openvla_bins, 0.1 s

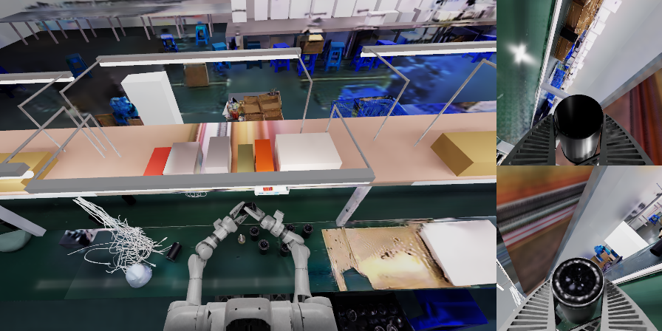R 5 257 1221, -79 -54 27, 36 -5 93, 72. L -19 266 1235, 68 -60 43, -41 -79 -46, 72. Camera 1320, -3 -66 -75

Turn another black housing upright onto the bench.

128 128 128 128 128 128 67 127 128 128 128 128 128 66
